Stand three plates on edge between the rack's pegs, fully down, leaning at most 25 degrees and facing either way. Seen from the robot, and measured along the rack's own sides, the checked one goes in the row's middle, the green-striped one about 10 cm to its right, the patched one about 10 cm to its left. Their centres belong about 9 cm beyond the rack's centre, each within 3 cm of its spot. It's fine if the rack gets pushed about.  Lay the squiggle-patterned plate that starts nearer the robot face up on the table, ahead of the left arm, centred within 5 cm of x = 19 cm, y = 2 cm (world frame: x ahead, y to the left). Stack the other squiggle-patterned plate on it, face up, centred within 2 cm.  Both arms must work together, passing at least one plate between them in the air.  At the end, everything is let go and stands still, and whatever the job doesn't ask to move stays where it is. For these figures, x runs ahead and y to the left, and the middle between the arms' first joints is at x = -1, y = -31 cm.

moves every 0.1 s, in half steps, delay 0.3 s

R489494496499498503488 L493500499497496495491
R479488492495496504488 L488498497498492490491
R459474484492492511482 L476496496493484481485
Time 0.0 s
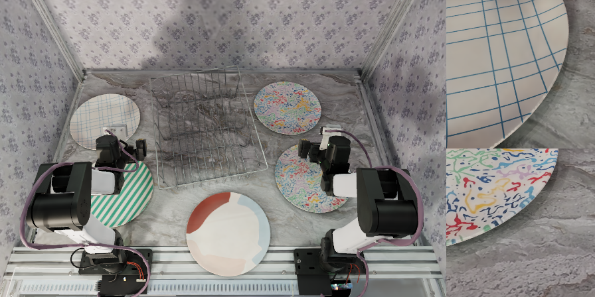C559 R579717385506550587600500494093 L415719386491550586600503508093

R444456480492490515488 L465492496494478472490
R433440476491490518482 L458482500492472464485
R428438474488488521488 L458474504494470459490
R450458477488492517493 L474476506496478469494
R451466470482492517488 L478482499495480467490
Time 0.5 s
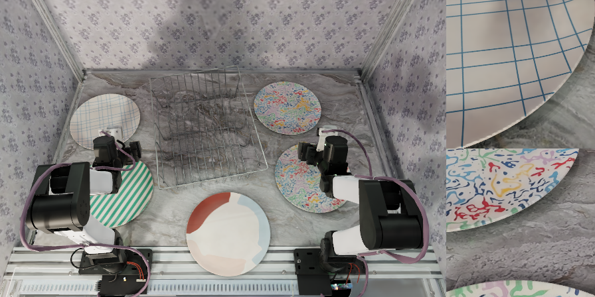C559 R573715382501554584600502498067 L411721384488556582599497516073

R446466461477492517488 L476488496493478466490
R449464467483492515493 L476482500495482471495
R445452464485492516488 L473476504497480470490
R446456455481492516488 L475476503496478469490
R449460458483494515493 L477478502495480471494
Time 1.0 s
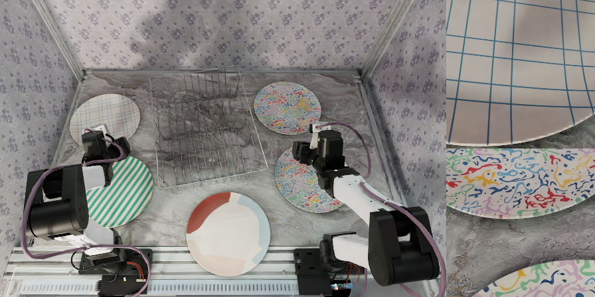C559 R563708377490561579599511504047 L404720383486563577592480533057

R448454451482494513488 L474476501495480471490
R447456443477494513488 L475478499494480469490
R449458444476494511493 L475478499495480471495
R450458440476494511500 L477480498495480471500
R449466433471494509500 L479482497494480469500
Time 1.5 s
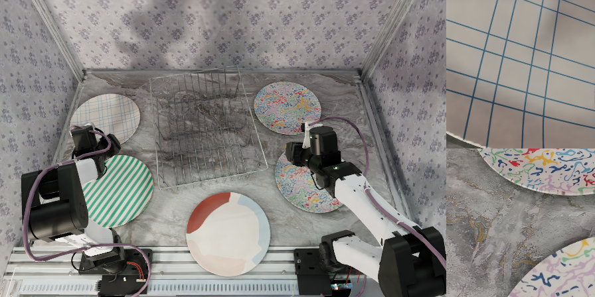C559 R553702371482566573598517509030 L399719383487568572584469544043

R445468426470494507500 L479484497494480468500
R446470424468496506500 L479484497494478468500
R448476423466496503500 L480488494492478468500
R453484423464498499500 L481494493489480468500
R452494425464498495500 L482498491488480466500
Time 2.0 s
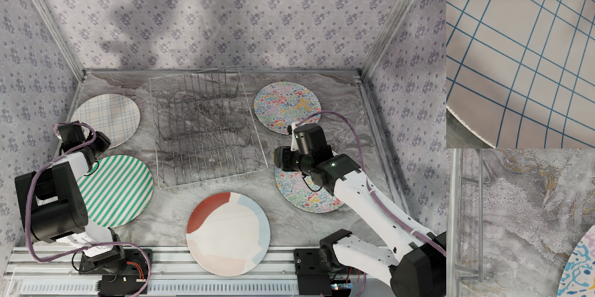C559 R539695359471576558596525515023 L393717383488573568570458557038

R452502425463500491500 L483500488488478466500
R456502430464500490500 L487502486488478466500
R453506438466500489500 L487500486488478466500
R451510443467500491500 L488498488488478466500
R445514444467500491500 L489498485489478468500
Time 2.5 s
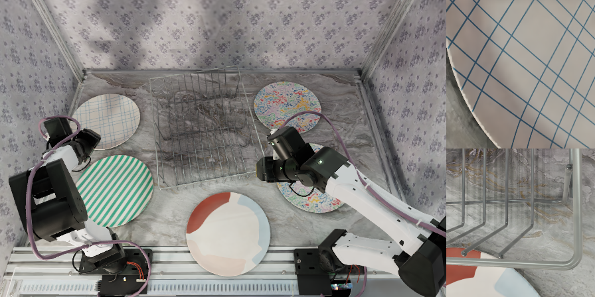C559 R525693345466586538594529518023 L388715382491577563554450568038

R438520448468498493500 L493498486487478468500
R431522453467496496500 L496500486487480468500
R427524457468496497500 L497502488487480468500
R424526465468496497500 L499504489486480467500
R422526470469494499500 L502504490488480466500
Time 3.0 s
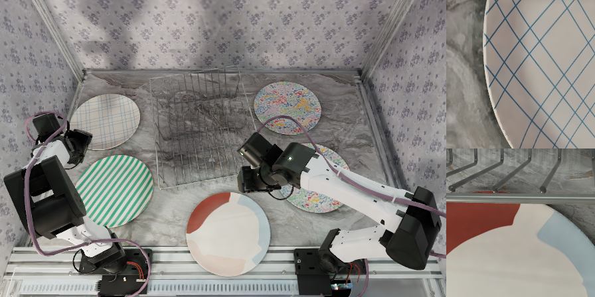C559 R514697336470593522595526518023 L384714380495580559538447576038

R436520477474494501500 L505504491488484470500
R448516483477494502500 L507504492490488474500
R453512489480494505500 L507504492490488474500
R455508508485496505500 L506502495492492479500
R460510523491496504500 L504500494495494485500
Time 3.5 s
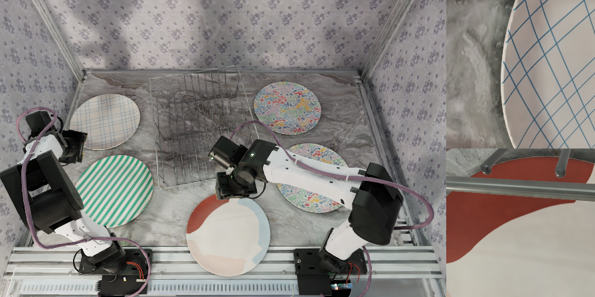C559 R500705331473596503595526518023 L383714379500584554520447582038

R468504539495498504500 L505500496497496488500
R475500550 L505498496496498491500
R482496560 L503498496496498491500
R485494562 L503498496497498493500
R486494560 L501500497497498495500
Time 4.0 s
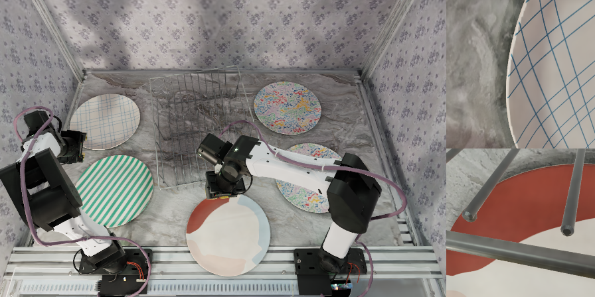C559 R492709333473596494594528518023 L383715379504585552513447584038

R489498565 L503502496
R492500568
R495502569
R497502563
R498502556
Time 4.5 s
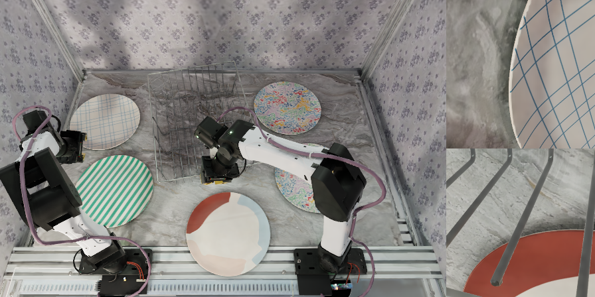C559 R488708344470595494594531517023 L384715378507586551511448585038

R503504539
R505504524
R516500497
R525496477
R548490462496494500500
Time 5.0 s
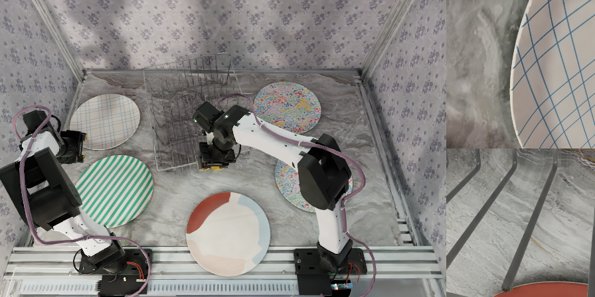C559 R486708354469595494593531517023 L384715378507586551510449585038

R569480450495490504500
R573458453499488512500
R572448461500488520500
R573456463499488522500
R572468461496486520500
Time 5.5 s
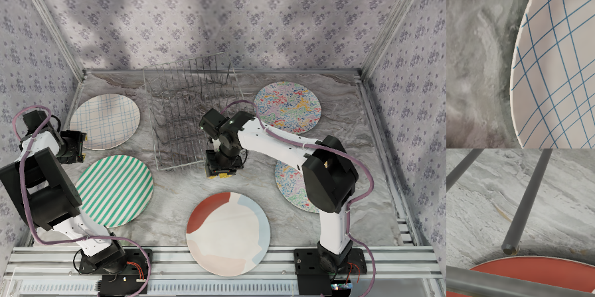C559 R494710348473596490594529518023 L384715378507586551510449585038

R571474458495486522500
R571478453495486522500
R571482449495486522500
R568486448496486524500
R567492444497488526500
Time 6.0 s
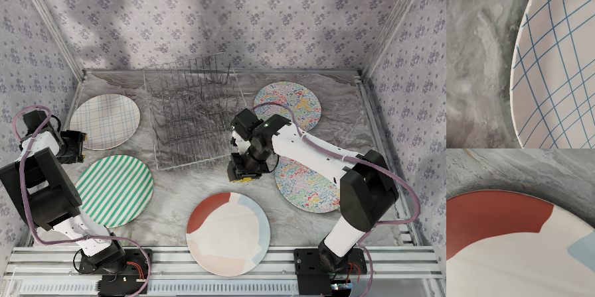C559 R509705342464592487590538522023 L384715378507586551510449585038

R566498443496488524500
R563508442494490525500
R557514442494492525500
R551518443493494523500
R532508456496492520500
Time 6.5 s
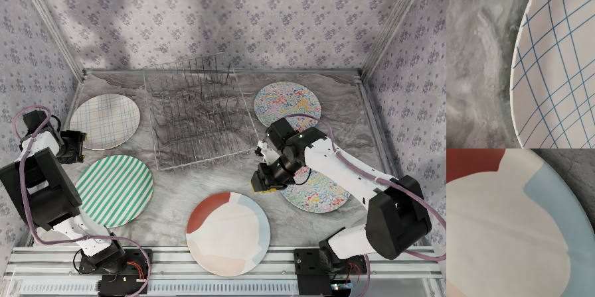C559 R524706334454587485584549523023 L384715378507586551510449585038

R519508465497492521500
R511512466496494520500
R511518466493496519500
R505512473498496519500
R503504483500498518500
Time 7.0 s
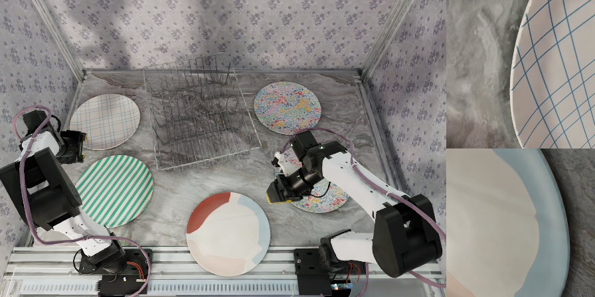C559 R533711328446582483579557523023 L384715378507586551510449585038

R501502484499498516500
R501502484501498515500
R501502484498498514500
R500504482498498514500
R499500485498498514500
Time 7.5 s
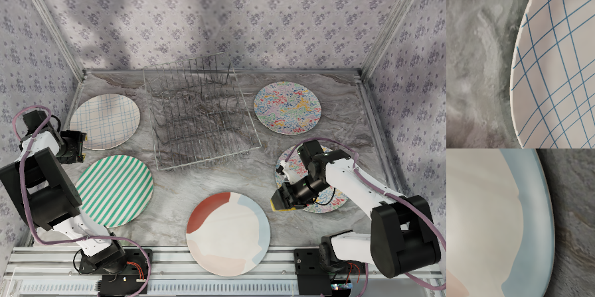C559 R536716324442579481576562521023 L384715378507586551510449585038

R498498486497498512500
R495492489498500510500
R495492489497500508500
R495492489494500507500
R496492486494500507500
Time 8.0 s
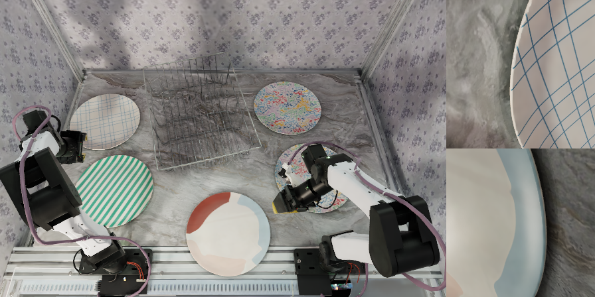C559 R537718323439577481574564522023 L384715378507586551510449585038

R497492488496500506500
R499494487495500504500
R499496489
R500496491
R501498493
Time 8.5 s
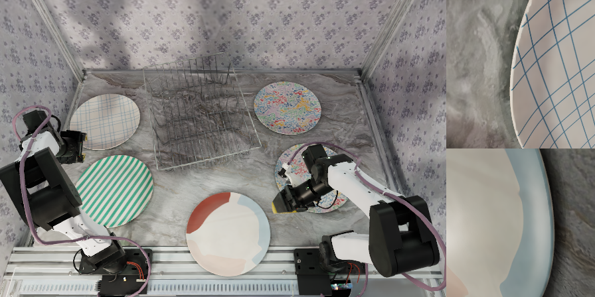C559 R536717323437575481572566522023 L384715378507586551510449585038

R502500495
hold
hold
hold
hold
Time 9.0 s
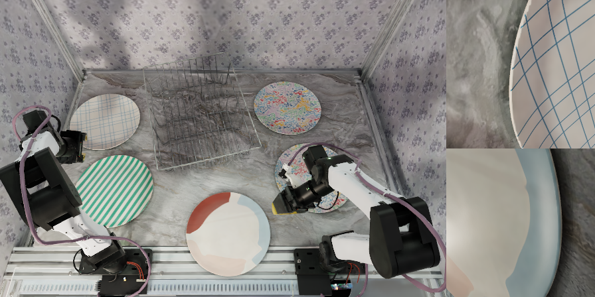C559 R536717322436574480571567522023 L384715378507586551510449585038

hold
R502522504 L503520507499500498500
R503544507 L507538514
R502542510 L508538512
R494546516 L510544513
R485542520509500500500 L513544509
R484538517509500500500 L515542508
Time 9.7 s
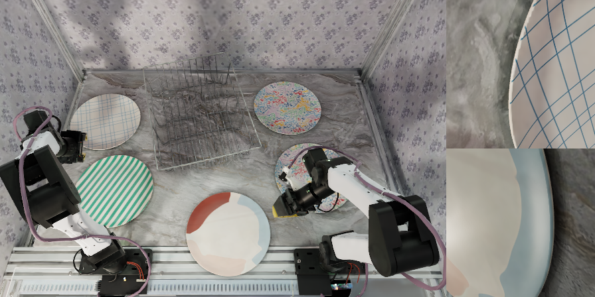C559 R537720320436574478571567519023 L383717380507586551510448585038

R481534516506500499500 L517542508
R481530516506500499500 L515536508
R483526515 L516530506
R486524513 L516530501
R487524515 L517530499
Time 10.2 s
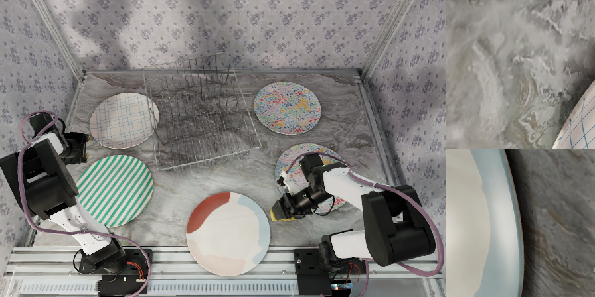C559 R536726320436574478571567520023 L383722382507585552509448585038

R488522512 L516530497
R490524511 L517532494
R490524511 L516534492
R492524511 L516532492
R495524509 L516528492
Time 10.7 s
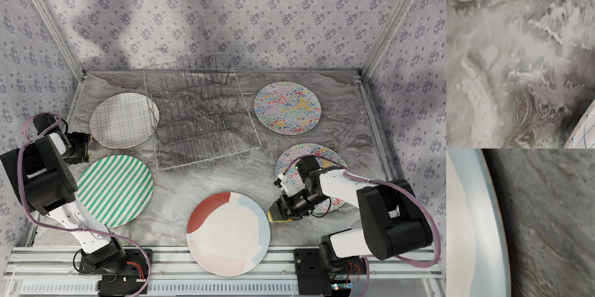C559 R534729321436574479571567520023 L383725384507585553509447584038

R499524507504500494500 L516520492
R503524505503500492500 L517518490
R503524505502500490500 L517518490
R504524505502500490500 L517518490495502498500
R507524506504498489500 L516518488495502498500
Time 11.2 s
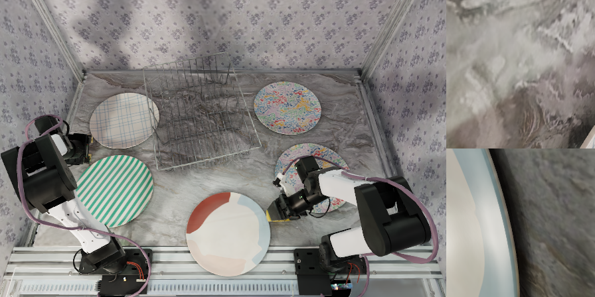C559 R533729321433571479569570519022 L382727385507584553509446584038

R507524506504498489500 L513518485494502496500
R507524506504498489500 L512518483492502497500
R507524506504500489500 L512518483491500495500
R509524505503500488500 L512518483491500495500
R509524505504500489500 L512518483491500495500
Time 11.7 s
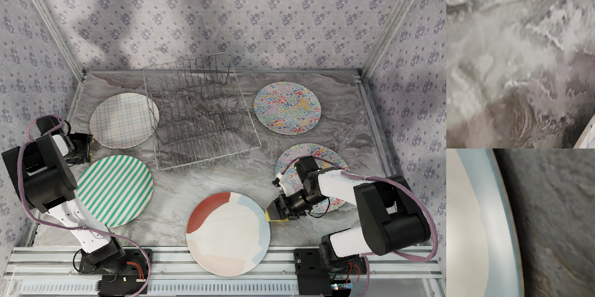C559 R532729321432571479568571519022 L383727385506583555510445583038

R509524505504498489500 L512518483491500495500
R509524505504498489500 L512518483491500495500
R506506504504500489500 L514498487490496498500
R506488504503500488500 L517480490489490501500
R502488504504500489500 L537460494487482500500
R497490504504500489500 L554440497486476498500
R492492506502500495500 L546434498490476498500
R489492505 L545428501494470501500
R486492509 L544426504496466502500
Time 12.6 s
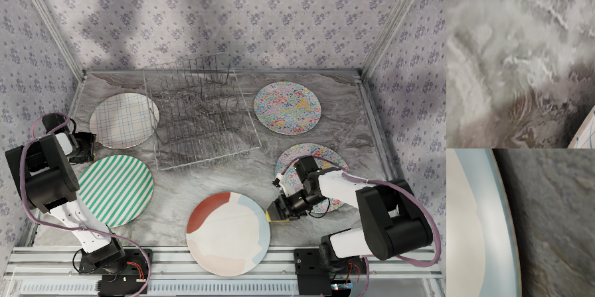C559 R533729321435573480570568521022 L387727385505586550507449586037

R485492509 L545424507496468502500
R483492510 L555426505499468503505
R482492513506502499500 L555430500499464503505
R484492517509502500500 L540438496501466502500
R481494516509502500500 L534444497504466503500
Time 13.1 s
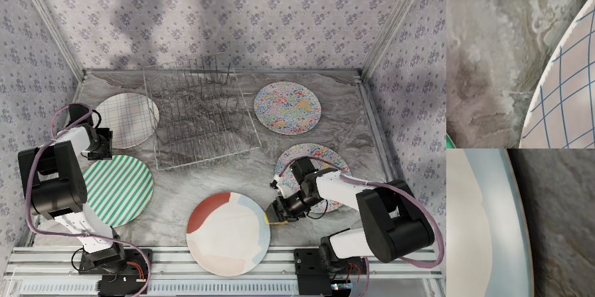C559 R531729319437574477571567519022 L402723383502591541496459591038

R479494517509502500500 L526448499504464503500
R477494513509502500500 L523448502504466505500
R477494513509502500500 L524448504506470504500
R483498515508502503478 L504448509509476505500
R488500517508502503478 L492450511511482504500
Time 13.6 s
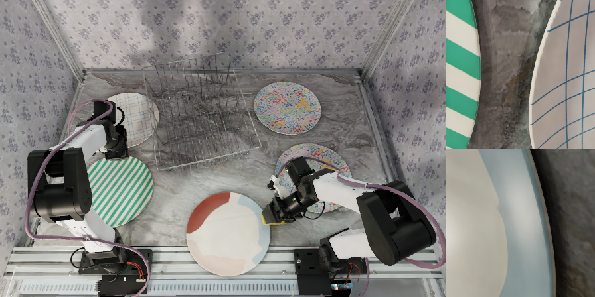C559 R529729318437574476572567519022 L414721381496593535483464592042

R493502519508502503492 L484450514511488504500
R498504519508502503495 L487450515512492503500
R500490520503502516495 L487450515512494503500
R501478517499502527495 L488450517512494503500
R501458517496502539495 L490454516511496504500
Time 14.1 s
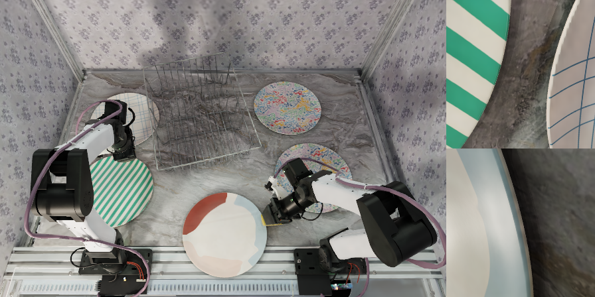C559 R528729318438575477572566519005 L418720380492594533475466591042

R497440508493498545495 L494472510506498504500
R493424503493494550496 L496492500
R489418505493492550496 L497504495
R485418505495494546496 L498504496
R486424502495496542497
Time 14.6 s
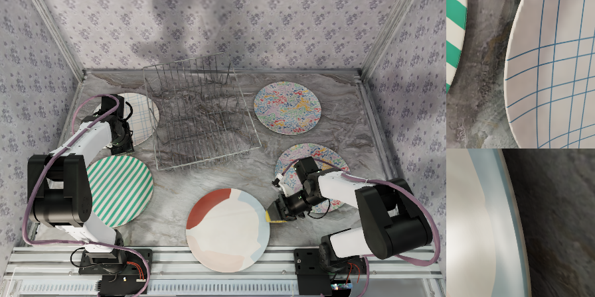C559 R531727320428566478564575514004 L416714383490592539473460588042

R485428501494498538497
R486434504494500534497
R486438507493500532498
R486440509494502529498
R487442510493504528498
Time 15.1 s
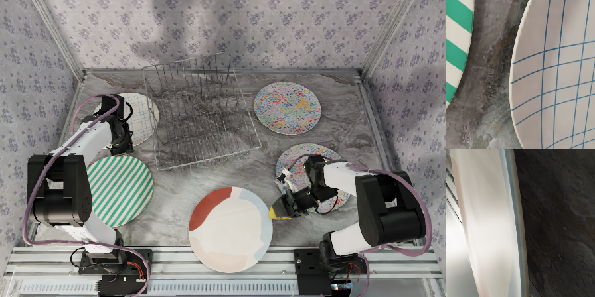C559 R531719320419553473551585514003 L416714382489592538473461588042

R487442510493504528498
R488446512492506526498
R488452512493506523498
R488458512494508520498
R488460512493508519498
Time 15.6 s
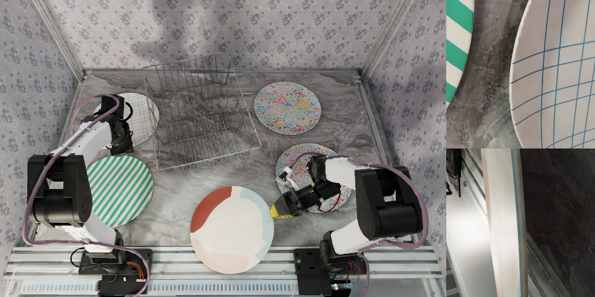C559 R531715319416546471544589514003 L416714382489592538473461588042

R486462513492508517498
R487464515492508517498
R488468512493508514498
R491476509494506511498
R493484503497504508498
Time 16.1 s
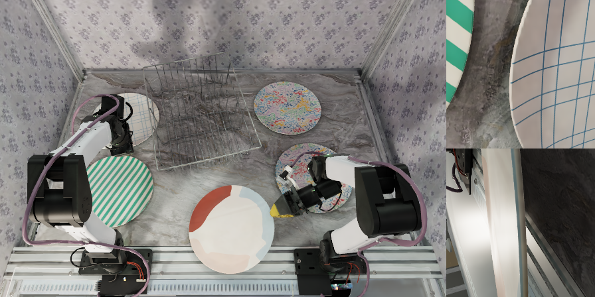C559 R531712320415543470541590514003 L416714382489592538473461588042

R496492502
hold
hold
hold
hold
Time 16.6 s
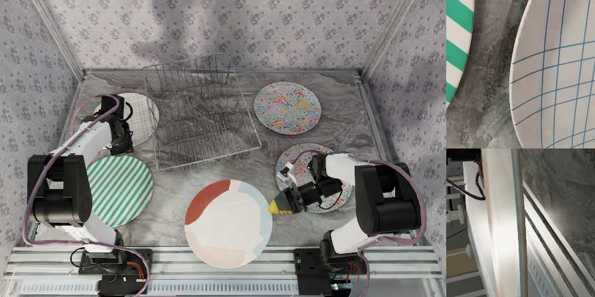C559 R530709321411537472536593510003 L416714382489592538473461588042

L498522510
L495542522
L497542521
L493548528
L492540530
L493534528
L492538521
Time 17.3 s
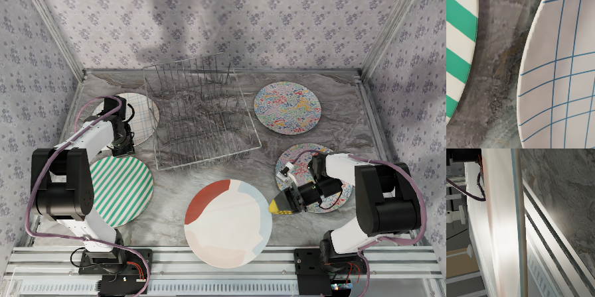C559 R529709321411537472535593510003 L416718383489593535473463589042

L492536517
L492534515
L493532512
L494528511
L494528511
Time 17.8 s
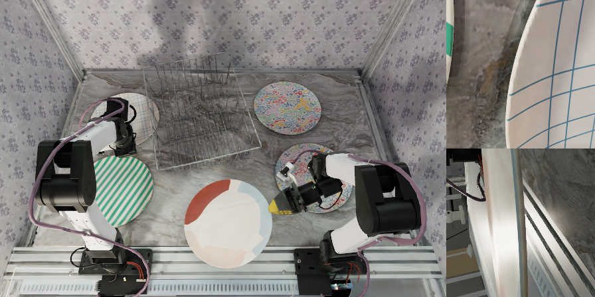C559 R529709321411537472535593510003 L416723386489593536473462589042

L495530509
L494532507
L495530504
L495524504
L496522500
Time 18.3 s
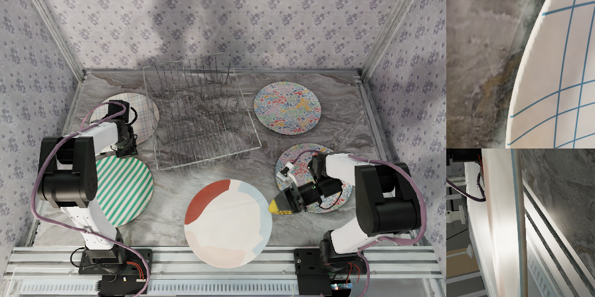C559 R529709321411537472535593510003 L416727387489592536473462588042

L495522498
L495522498
L496522495
L498520490
L500520487492500497500
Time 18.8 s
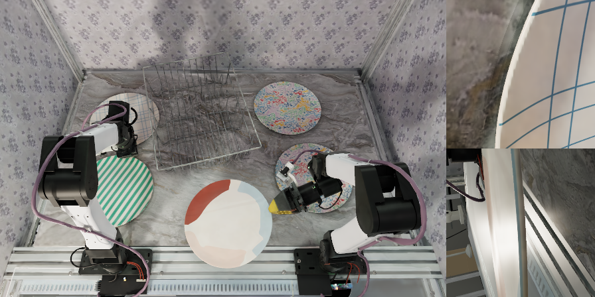C559 R530709321411537472536593510003 L415728389489591539473459587042

L500520487492500497500
L501520484492500497500
L501520484492500497500
L501520484492500497500
L501520484492500497500
L501520484492500497500
L499504489493500499500
L498490492493500499500
L497490499500500500500
L494490507507500501500
L493488512512500503496
L492490515518498505500
L491490519521498508495
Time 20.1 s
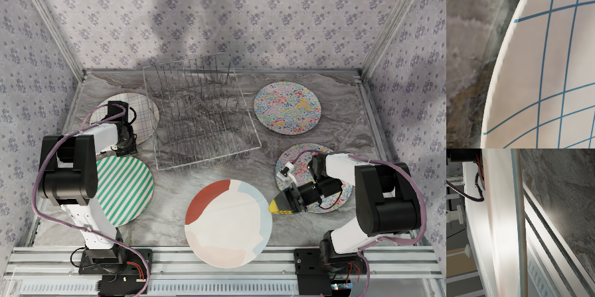C559 R530709321411537472536593510003 L415728390489591541474458587042

L491488522524498509500
L493494514517498508463
L497500504511498506465
L500494504511498506486
L504498494505498502490
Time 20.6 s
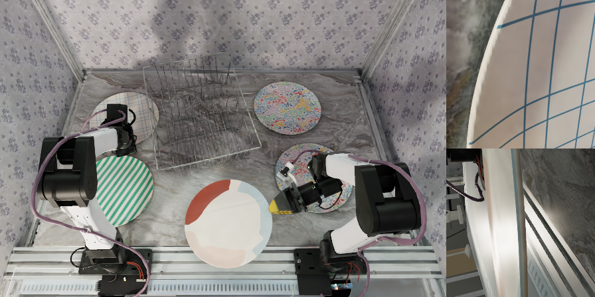C559 R530709321411537472536593510003 L414728391488587548474451583025

L499482487515496504490
L494464483527496505490
L480440490537496507491
L468418506542496509491
L458394518550494512492
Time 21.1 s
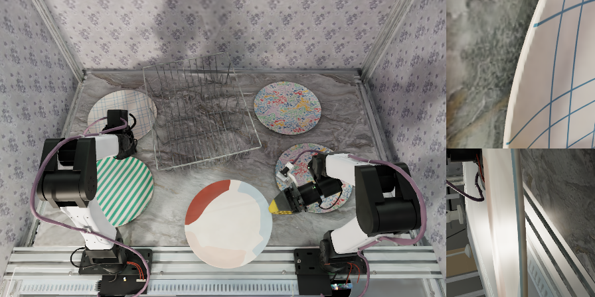C559 R530709321411537472536593510003 L413729392485582555478443579010

L450376521557494513493
L450360510561496513494
L447350505564498514495
L448346498560500514500
L451344494555502514500
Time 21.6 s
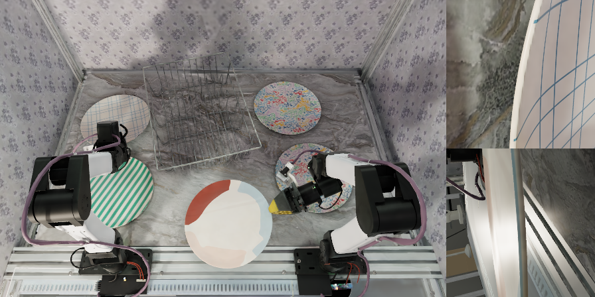C559 R530709321411537472536593510003 L407722387480570568479429567005

L478320501554504508500
L500336518550508507500
L520318524554508501499
L519352526544508499499
L527326525542506505499
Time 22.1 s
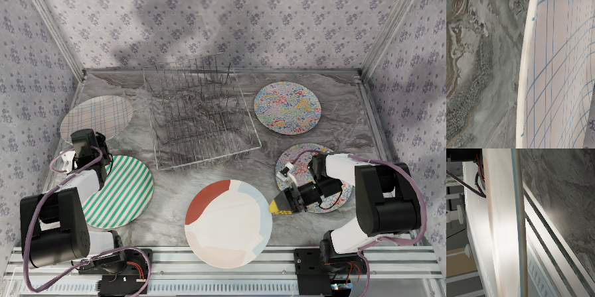C559 R530709321411537472536593510003 L396709380473557577480418554003

L522334532543506506499
L518344534543506506499
L520322528544502510499
L516342524540502510499
L514346524542502509499
